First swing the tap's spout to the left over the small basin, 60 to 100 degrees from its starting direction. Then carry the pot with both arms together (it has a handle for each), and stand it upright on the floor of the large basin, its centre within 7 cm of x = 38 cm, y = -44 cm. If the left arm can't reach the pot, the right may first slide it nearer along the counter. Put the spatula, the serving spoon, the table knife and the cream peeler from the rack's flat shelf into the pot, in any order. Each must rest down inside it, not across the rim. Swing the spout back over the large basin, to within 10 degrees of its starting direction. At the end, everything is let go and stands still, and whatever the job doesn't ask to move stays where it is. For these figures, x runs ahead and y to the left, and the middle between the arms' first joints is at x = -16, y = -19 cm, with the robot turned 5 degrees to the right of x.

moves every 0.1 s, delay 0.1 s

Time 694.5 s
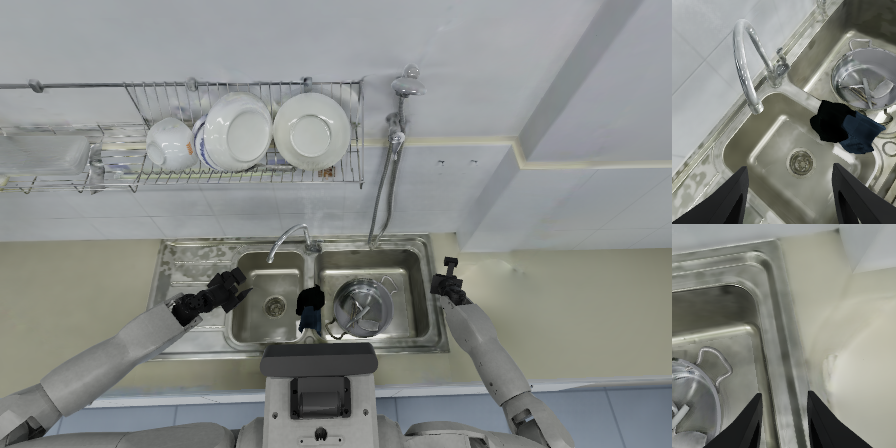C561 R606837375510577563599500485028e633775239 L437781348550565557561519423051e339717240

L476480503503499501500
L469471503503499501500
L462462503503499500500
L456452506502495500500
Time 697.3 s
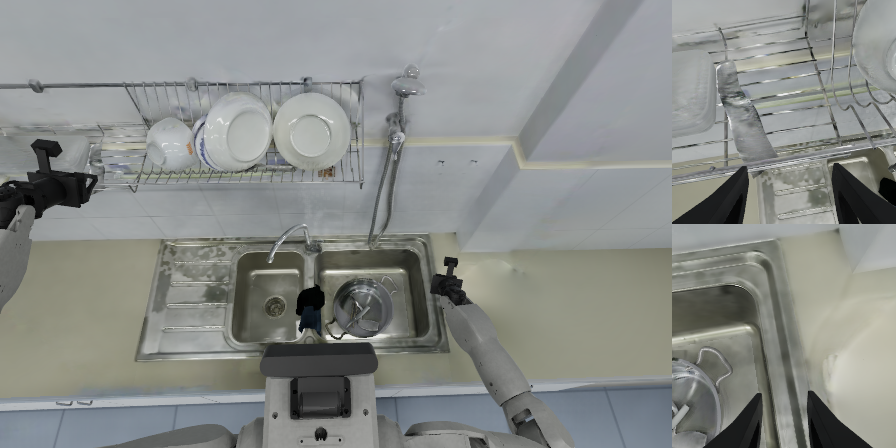C561 R606837375510577563599500485028e633775239 L357687380508562578599501489051e343674232

L471518545490473499500e527438547
L477524547489470499500e530438554
L482524542490474499500e528447551
L487528540490478500500e525457551
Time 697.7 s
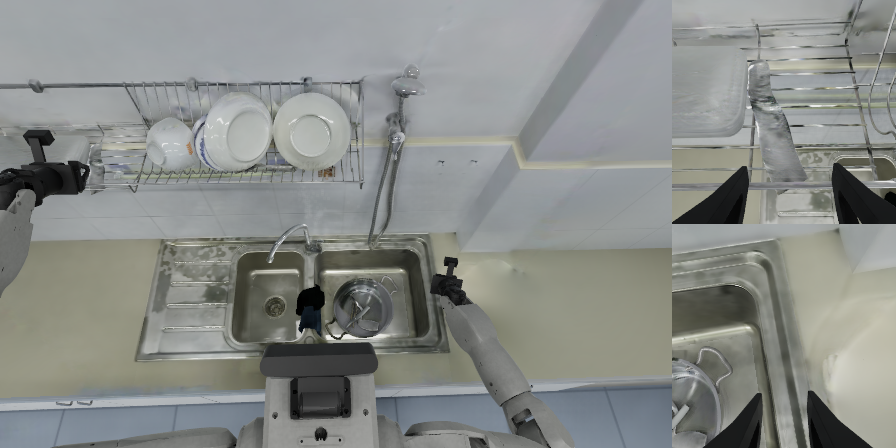C561 R606837375510577563599500485028e633775239 L352688386498565576600500503051e345666237

L491530537490483500500e522467549
L494531533491487500500e518476545
L495530528492490500500e515484539
L496526522493493500500e511490532
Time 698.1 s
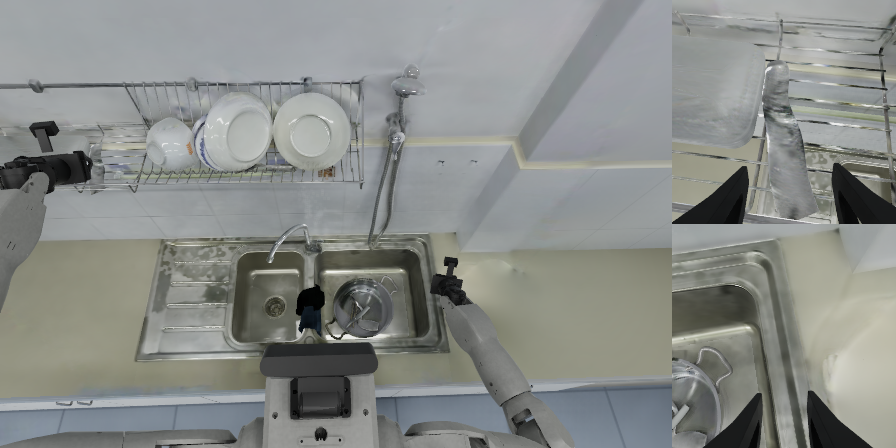C561 R606837375510577563599500485028e633775239 L349693393489569571599499516051e349659246

L497522516495496500500e507496524
L497516510496498501500
L498510506
L498506505
